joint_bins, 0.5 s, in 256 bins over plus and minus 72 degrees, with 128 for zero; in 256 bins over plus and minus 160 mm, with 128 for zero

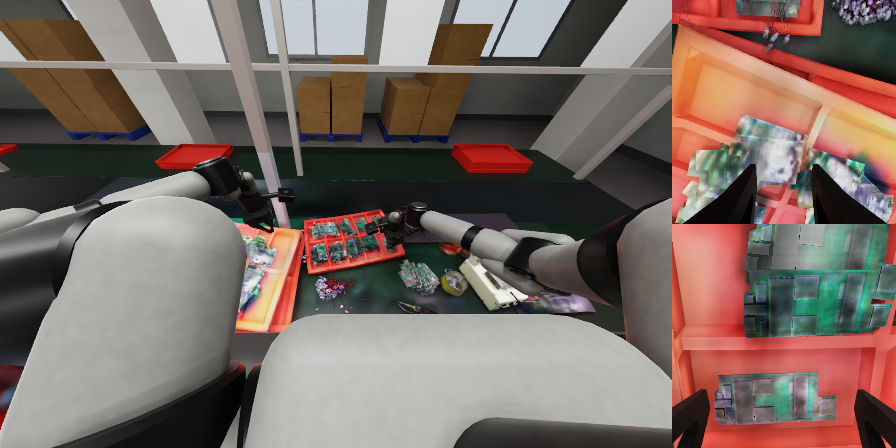R joints -33 29 -46 -78 -36 17 -65, 564 -154 63, 10 8 -99, 97 20 11, 77. L joints -23 76 -22 -133 2 49 -72, 458 257 250, 5 -19 -98, -96 -27 0, 29. Torso joints 660. Base. Camera 63 61 669, 70 -1 -72, 0 -100 1

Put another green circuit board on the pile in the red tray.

126 165 109 82 139 141 128 220 128 128 128 128 128 128 128 84 128 128 128 128
